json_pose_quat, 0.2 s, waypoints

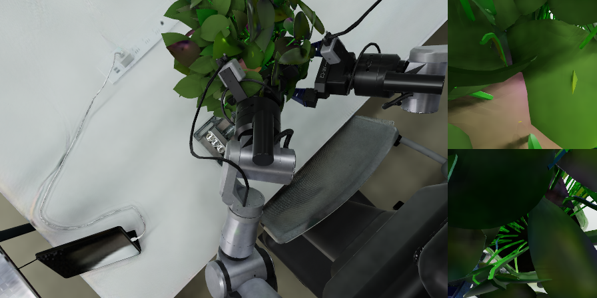R 408 -163 215, 77 47 -44, 40 -88 -24, 103. L 462 -125 245, 55 -64 -53, -31 -75 59, 103. Camera 353 103 1002, 4 -4 -100, -71 -71 0
{"right": {"position": [0.408, -0.163, 0.215], "rotation": [0.211, -0.840, -0.116, -0.486], "gripper": 0.103}, "left": {"position": [0.462, -0.125, 0.245], "rotation": [0.354, 0.873, -0.041, 0.334], "gripper": 0.103}}

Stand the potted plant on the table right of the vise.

{"right": {"position": [0.403, -0.184, 0.226], "rotation": [0.211, -0.835, -0.102, -0.498]}, "left": {"position": [0.450, -0.171, 0.252], "rotation": [0.379, 0.864, -0.065, 0.324]}}
